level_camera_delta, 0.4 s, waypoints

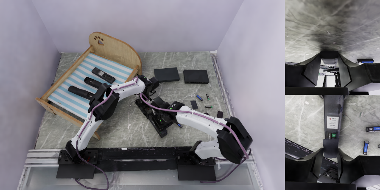R 116 894 318, -17 96 21, 82 3 57, 34. L 57 942 414, 13 97 -20, 86 -1 52, 41. Camera 958, 1 86 50, 100 -2 0

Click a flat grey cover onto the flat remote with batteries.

R498506505507506501466 L500500500500500500459
